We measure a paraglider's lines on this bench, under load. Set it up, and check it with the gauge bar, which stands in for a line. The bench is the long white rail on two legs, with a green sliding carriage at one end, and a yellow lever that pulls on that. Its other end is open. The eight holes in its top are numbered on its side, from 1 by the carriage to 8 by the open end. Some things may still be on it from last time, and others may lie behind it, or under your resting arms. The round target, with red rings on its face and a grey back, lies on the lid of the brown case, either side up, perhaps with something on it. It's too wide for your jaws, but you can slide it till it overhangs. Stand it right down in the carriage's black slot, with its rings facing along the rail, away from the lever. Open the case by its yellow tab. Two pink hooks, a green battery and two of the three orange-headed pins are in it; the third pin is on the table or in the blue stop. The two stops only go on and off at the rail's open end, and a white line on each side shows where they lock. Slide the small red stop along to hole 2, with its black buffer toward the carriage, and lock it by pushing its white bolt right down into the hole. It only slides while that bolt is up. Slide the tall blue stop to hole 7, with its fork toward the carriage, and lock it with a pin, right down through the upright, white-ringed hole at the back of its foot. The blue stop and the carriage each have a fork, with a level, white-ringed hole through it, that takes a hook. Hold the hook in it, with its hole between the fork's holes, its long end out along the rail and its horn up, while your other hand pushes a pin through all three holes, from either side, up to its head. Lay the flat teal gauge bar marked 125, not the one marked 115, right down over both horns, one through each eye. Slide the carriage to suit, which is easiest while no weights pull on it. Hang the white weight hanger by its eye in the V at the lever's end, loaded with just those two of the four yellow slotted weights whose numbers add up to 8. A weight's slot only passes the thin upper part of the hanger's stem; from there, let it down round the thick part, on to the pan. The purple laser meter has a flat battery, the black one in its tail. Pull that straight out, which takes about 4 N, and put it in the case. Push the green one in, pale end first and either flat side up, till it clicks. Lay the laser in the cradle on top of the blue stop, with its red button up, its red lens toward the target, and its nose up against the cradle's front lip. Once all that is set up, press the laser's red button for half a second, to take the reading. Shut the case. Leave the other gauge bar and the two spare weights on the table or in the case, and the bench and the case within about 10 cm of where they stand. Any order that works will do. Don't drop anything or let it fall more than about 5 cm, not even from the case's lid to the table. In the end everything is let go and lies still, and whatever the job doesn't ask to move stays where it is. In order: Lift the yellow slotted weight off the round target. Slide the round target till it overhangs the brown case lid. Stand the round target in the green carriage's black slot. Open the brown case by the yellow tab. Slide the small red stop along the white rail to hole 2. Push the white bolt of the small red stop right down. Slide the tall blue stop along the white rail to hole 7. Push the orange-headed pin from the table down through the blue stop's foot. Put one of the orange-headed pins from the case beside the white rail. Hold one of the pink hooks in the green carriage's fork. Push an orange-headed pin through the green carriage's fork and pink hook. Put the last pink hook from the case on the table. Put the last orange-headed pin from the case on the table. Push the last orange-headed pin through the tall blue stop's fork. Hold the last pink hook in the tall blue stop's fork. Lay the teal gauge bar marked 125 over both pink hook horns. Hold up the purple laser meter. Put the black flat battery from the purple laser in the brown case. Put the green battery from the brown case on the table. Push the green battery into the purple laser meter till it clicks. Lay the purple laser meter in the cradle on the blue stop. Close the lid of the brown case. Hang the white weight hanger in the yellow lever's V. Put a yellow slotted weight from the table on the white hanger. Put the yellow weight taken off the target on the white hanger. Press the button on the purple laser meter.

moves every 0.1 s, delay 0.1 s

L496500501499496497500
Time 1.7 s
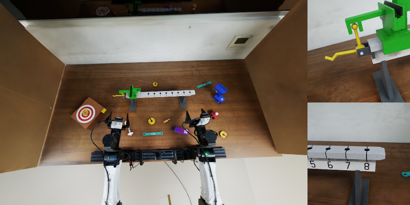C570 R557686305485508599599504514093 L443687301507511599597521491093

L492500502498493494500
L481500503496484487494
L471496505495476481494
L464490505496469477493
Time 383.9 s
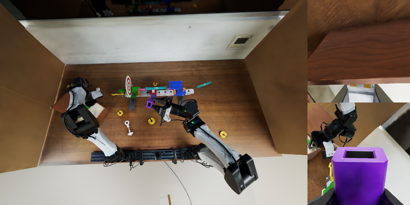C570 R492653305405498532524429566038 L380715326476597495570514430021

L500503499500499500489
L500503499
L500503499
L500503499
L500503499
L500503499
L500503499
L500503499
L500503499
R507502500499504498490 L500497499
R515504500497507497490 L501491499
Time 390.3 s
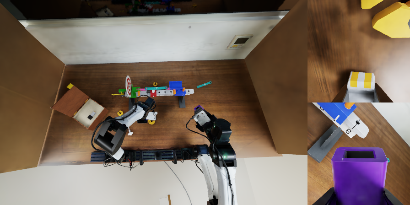C570 R561671297496554584571442540038 L472727302485599504503505400021

L490514487494500503490
L491513488494499503490
L491512489494499503490
L492511491495499503490
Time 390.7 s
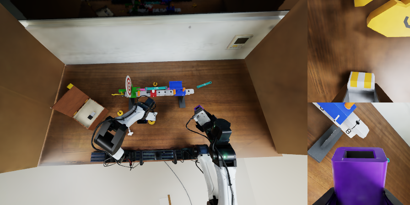C570 R561671297496554584571442540038 L471728301484599502503503400021

L493508492496500502490
L500500500500500500490
hold
L500499500
hold
L500499500500500500532
L500499499500500500532
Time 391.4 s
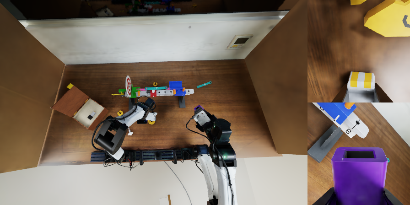C570 R561671297496554584571442540038 L471728301484599502503503400026

L500499499500500500519
hold
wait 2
L502492499
L503485499
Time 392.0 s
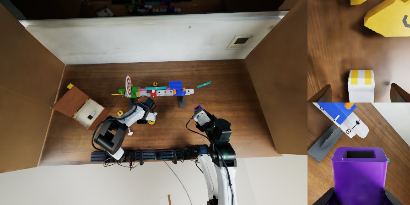C570 R561671297496554584571442540038 L471728301484599502503502400051

L504466496500501497500
L506448498503501492500
L502442491503504482490
L494447480502507474490
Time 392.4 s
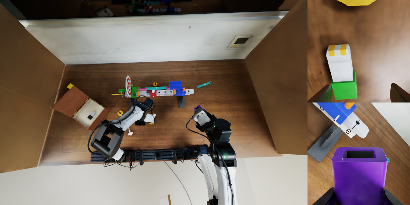C570 R561671297496554584571442540038 L469719296484599497503497400049

L483458470498509469494
L478469462494512466500
L482484478496511465500
L487494494500510464500
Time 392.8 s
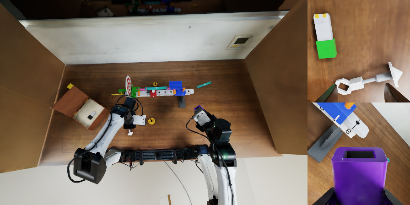C570 R561671297496554584571442540038 L458705286517598494502493400041

L490510518504506463500
L490522536507502462500
L500530538507501467500
L510530530507501473500
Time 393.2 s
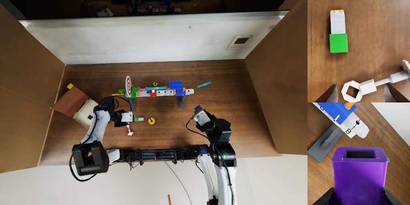C570 R561671297496554584571442540038 L451711294546589497504495400041

L519519516505502481500
L520513506502501488500
L515505501501501493500
L511502500500500495500
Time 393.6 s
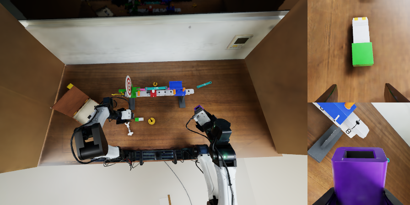C570 R561671297496554584571442540038 L454719300560580502503500400041

L508501499499500496500
L507501499499500497500
L506501499499500497500
L506501499499500497500
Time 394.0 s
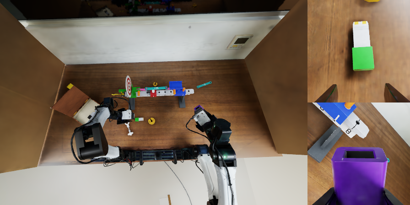C570 R561671297496554584571442540038 L455719300561579502503501400041

L505501499
L503501500
hold
hold
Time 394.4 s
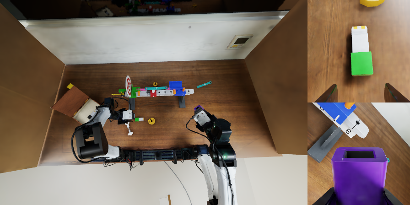C570 R561671297496554584571442540038 L456719300563578502503500400041

hold
hold
L506507500500498500500
L510513499500496500500
L511514496498495500500
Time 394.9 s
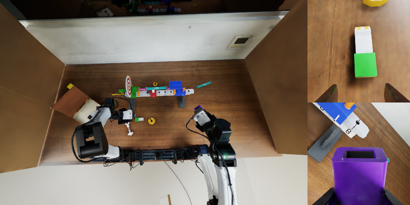C570 R561671297496554584571442540038 L457721301563578504503502400041

L510512496497495500500
L508509498497496500500
L507508498497497500500
L504506498498498500500
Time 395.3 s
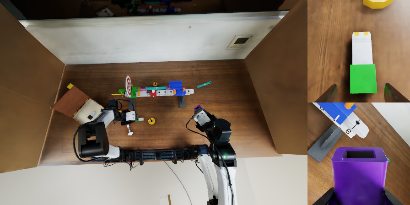C570 R561671297496554584571442540038 L461725300562578505507501400041

L503506499
L503506500
L504507499
L505507499
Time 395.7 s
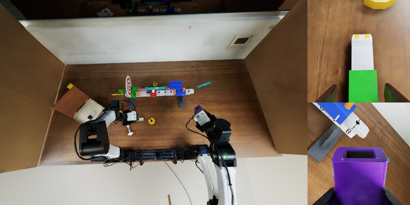C570 R561671297496554584571442540038 L462727300562578505507501400041

L503506499
L501504499
hold
hold
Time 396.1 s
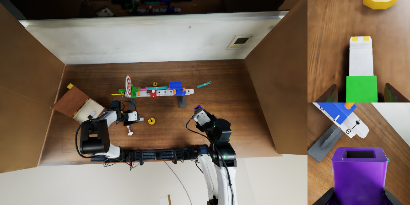C570 R561671297496554584571442540038 L463729300563578505508500400041

hold
L500500500500500500471
L500500500500500500471
L500500500500500500487
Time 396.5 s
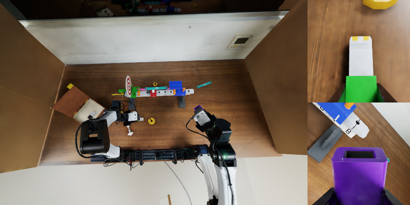C570 R561671297496554584571442540038 L463729300563578505508500400024

L500500500500500500489
L500500500500500500489
L500500500500500500489
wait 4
R494498503503496499490 L500494500
R488495506505491498490 L500488500
R475490512511481495490 L505470499495497497490
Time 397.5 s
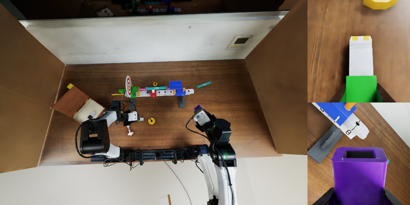C570 R561669298495551586570441539038 L464729299563578503508498400024

R464490515515473493490 L509452501491493494490
R455495516516467491490 L515438510489488489490
R451502515514464489490 L520434513486483484490
R450501514515463488490 L524436509481481481490
